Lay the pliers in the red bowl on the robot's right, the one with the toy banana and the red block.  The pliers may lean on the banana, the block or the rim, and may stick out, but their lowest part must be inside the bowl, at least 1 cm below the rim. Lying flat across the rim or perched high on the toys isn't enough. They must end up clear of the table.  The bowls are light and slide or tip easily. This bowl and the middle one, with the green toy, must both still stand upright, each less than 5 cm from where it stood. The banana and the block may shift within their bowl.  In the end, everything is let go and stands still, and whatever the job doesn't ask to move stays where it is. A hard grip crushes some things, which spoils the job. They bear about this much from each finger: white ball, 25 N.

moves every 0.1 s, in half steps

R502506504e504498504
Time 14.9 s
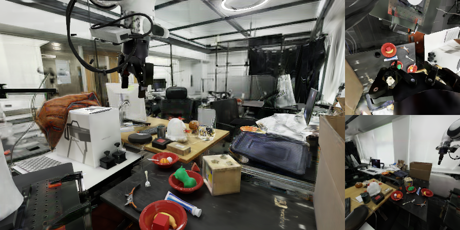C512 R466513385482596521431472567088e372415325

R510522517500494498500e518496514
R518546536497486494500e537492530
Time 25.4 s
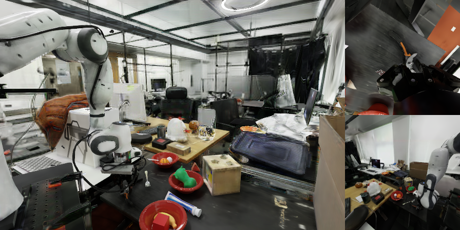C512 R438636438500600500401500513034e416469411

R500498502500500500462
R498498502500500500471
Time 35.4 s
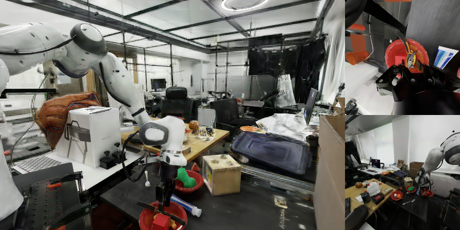C512 R487622392484594470541534585044e416475413

R510520497
R506512497
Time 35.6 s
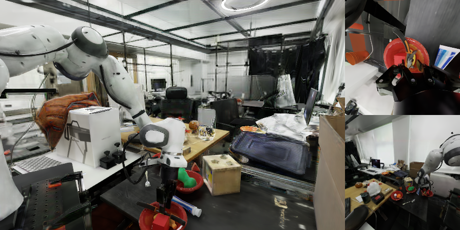C512 R487624391485594469541534584044e416477414

R504504500
hold
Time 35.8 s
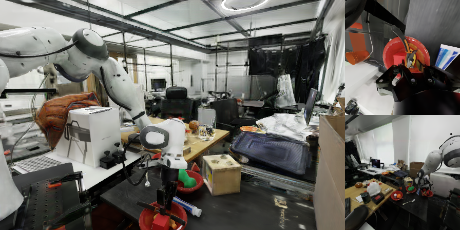C512 R488625391486594469542534584044e416478414

R500494502
R498492502
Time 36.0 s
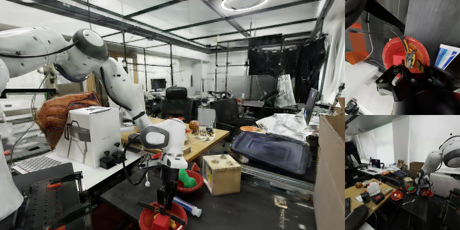C512 R488625391486594469542534584044e416479414

R498492500
R496494498
R496494498
R496494498
R496494498
R496494500
R496494500
R494494501
R494494499
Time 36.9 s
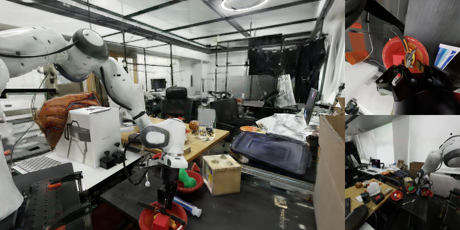C512 R488625392486594469542534584044e416478414

R494496499
R496498498
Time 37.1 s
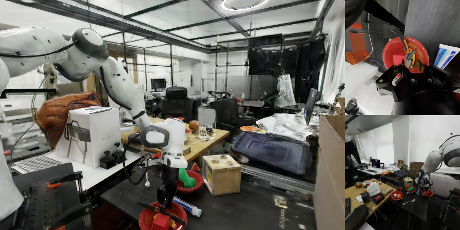C512 R488625392486594469542534584044e416478414

R496498498
hold
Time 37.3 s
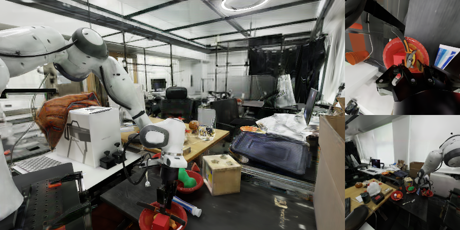C512 R488624392486594469542534584044e416478414

R500480502
R505460506
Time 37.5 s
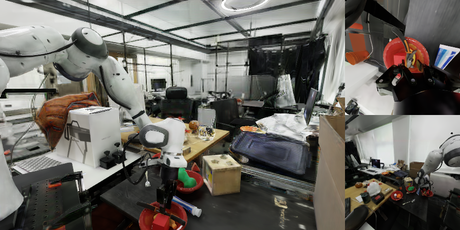C512 R488624392486594469542534584044e415477414

R505428512
R504402516
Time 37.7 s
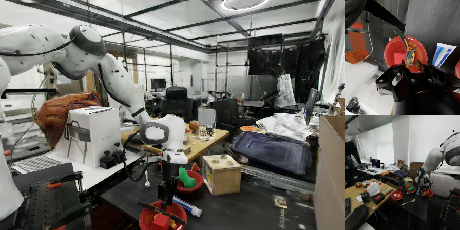C512 R489619392488594469542533584044e414474414

R500388516498500504540
R496384517498500504540
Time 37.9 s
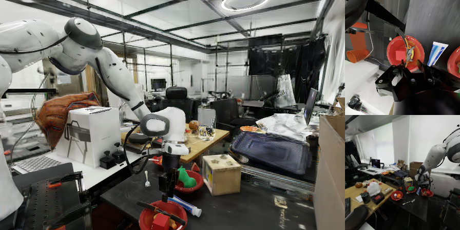C512 R490611394488594469542533585052e411469413

R493404513499500506540
R491426509499500506532
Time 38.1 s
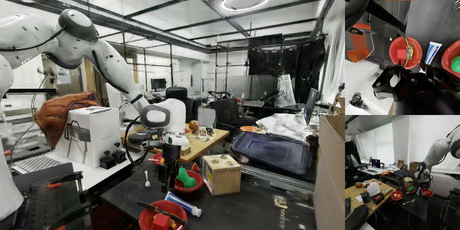C512 R491604395488594470541533585069e409464412

R490456503498502504523
R492478497496502504515
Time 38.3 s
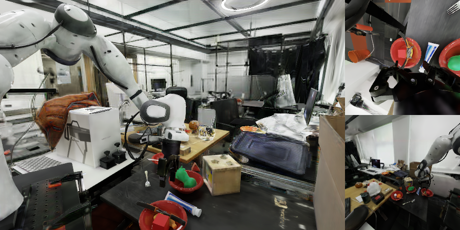C512 R490601396487595471542532585085e408462411

R493490495496500502506
R497496494
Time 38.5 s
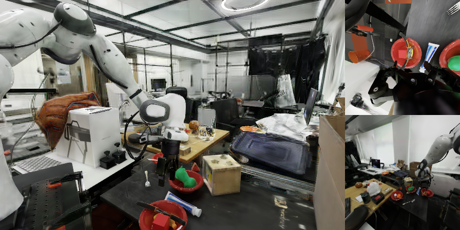C512 R489600396486595471542532585088e408461411

R500496498
R502494500
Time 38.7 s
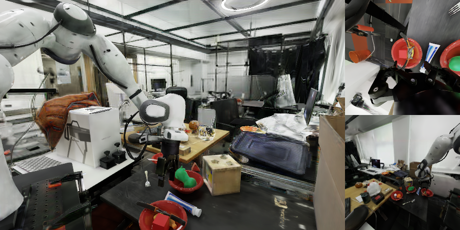C512 R489600395486594470541533585088e408461411

R502496502
R502496504
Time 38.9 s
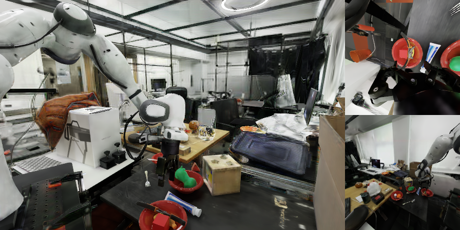C512 R489600395487594469541534585088e408461411

R502496504
R502498504
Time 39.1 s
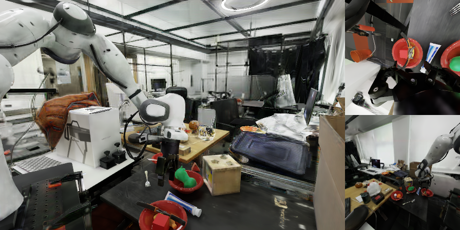C512 R489600395486594469541534585088e408461411

R504498504
R504500504
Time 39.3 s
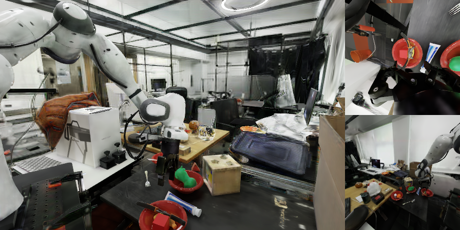C512 R489600395486594469541534585088e408461411

hold
hold
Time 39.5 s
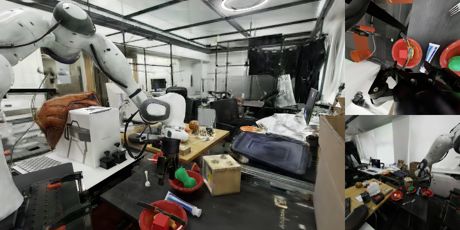C512 R489599396486594469541534585088e408461411

hold
R502504498
R502504498
R502504498
R502504498
R502504498
R502504498
R502504498
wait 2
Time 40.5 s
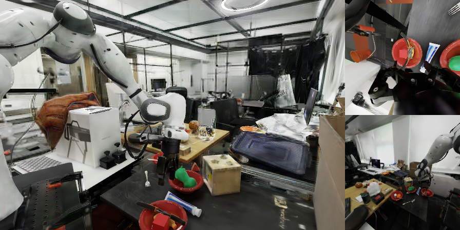C512 R490599395486594469541534584088e408461411

hold
hold
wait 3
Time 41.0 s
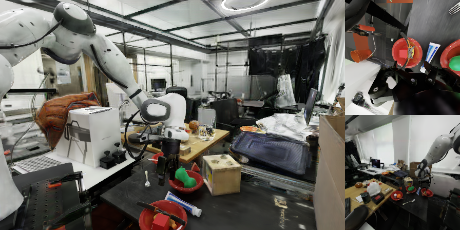C512 R490600395486594469541534584088e408461411

hold
hold
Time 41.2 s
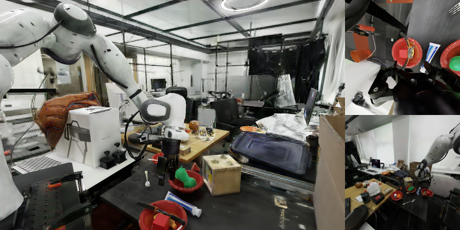C512 R490600395486594469541534584088e408461411

hold
hold
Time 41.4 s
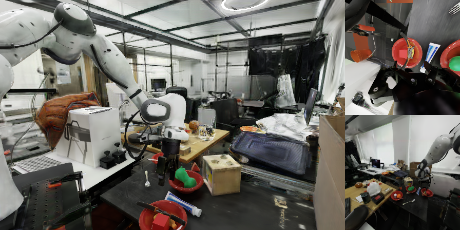C512 R490600395486594469541534584088e408461411

hold
hold
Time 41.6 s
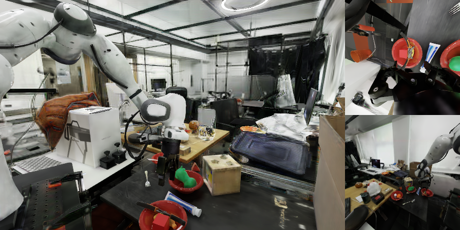C512 R490600395486594469541534584088e408461411

hold
hold
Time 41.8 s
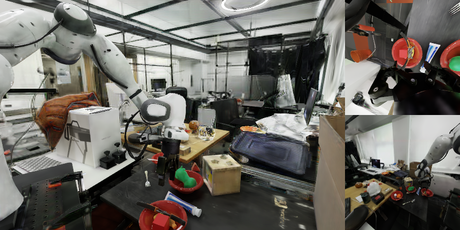C512 R490600395486594469541534584088e408461411

done
